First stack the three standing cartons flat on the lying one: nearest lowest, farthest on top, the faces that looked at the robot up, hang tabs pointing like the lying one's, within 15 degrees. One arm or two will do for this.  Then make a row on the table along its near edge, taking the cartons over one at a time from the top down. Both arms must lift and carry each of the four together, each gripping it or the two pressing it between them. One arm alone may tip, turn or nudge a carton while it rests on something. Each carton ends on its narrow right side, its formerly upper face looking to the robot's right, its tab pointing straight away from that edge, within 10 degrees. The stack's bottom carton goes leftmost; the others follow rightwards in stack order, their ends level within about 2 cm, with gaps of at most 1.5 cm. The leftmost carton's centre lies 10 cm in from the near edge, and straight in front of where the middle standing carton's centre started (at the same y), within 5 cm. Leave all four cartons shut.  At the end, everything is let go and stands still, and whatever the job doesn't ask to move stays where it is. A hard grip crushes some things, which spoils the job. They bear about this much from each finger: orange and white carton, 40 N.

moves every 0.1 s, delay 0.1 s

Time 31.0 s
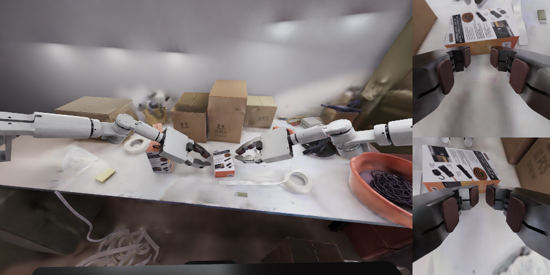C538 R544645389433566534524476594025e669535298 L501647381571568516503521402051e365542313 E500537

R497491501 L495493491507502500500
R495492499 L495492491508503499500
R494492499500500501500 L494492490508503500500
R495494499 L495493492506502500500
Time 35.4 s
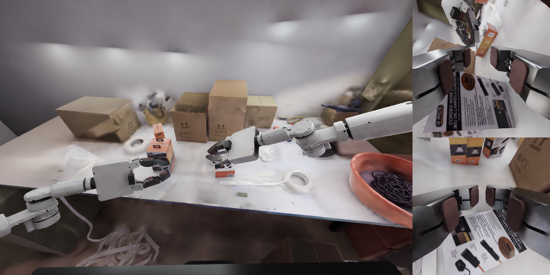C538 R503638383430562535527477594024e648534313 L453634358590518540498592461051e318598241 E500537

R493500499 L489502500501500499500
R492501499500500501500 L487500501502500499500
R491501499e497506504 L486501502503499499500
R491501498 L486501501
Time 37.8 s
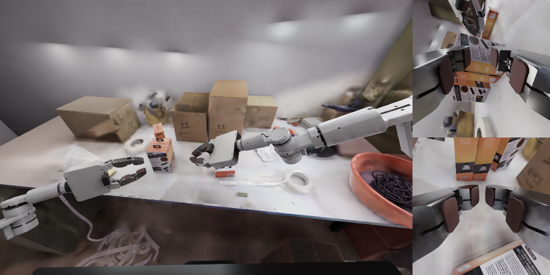C538 R481639381428559537528477593024e634539321 L420636364589510545501597477051e319599236 E500537

R493500499 L491500506
R492500499 L489501508501499500500
R491500499500501501500 L488501509501498501500
R491500499 L489501508
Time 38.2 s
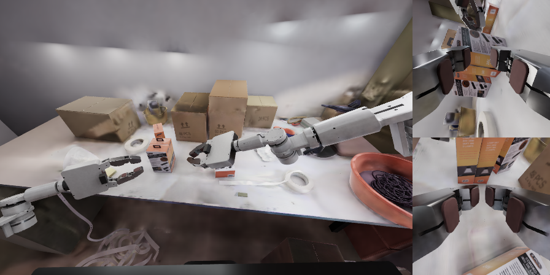C538 R478639381428559537529477593024e631539322 L416636367588510546500598478051e319600238 E500537

R491501498e491498502 L490501508501499501500
R491501498 L490501508
R493500500 L491501507501499500500
R494500498 L492500507
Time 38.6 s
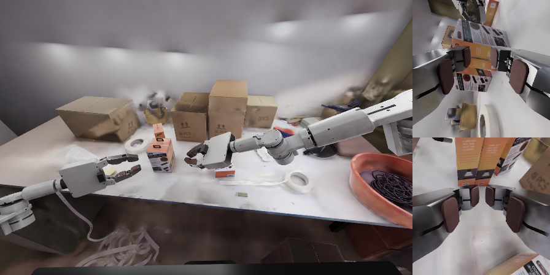C538 R474639380428558537530478593024e627540323 L411637370587510548500598479051e319600239 E500537

R494500499 L493500506501499501500
R496500500 L495500504
R497500499 L496501504
R496500499 L496501505
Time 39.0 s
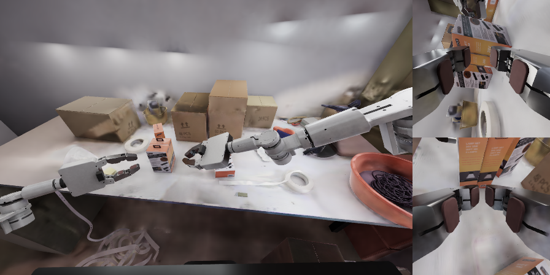C538 R472639380428558537529478593023e625540323 L408637372587510549499598480051e320601240 E500537

R496500499 L496501505500499500500
R497500500 L496500504
R497500500 L497500503501499500500
R497500500 L496501504
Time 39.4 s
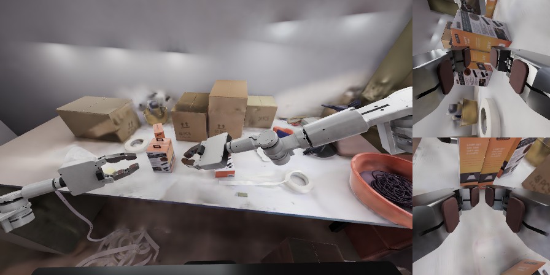C538 R471639379428558537529478593023e624540324 L407638374586511549499598481051e320601241 E500537

R498500500500500501500e501504501 L497501502
R498500500e501504501 L498500502
R498500499 L498500503
R498499500 L498501503500499501500
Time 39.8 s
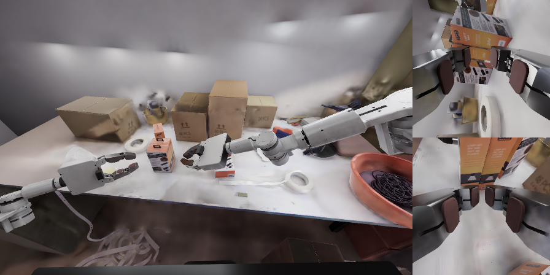C538 R470640379427558537530478593023e624540324 L405638375586510550499598481051e320602241 E500537

L498500502
R499500500 L498500501
R499500499 L498500502
R499500499 L499500502
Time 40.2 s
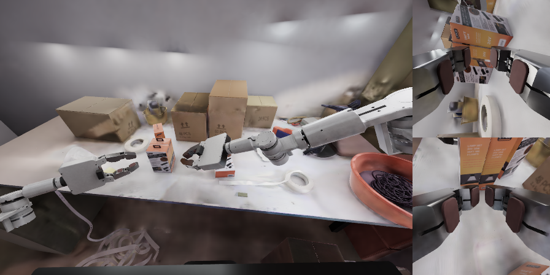C538 R470640379427558537530478593023e623540324 L405638376586511551499598481051e320602242 E500537

R499500500 L499500502
R498500500 L498500502
L498500502
R499500500 L499500502500499500500
